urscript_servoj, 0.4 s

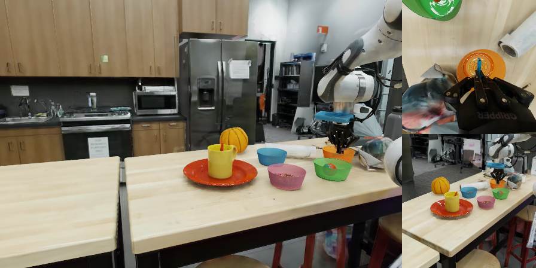R joints -47 6 2 -123 0 130 55, 389 -391 35, -1 2 -100, 99 -17 -2, 8. Camera -53 635 337, 79 -57 -22, -59 -81 -1
servoj([-0.8137, 0.1124, 0.0284, -2.1465, 0.0035, 2.2615, 0.9527])
rq_move(232)

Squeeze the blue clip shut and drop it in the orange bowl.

servoj([-0.8124, 0.1388, 0.0288, -2.1676, 0.0020, 2.3274, 0.9564])
rq_move(255)
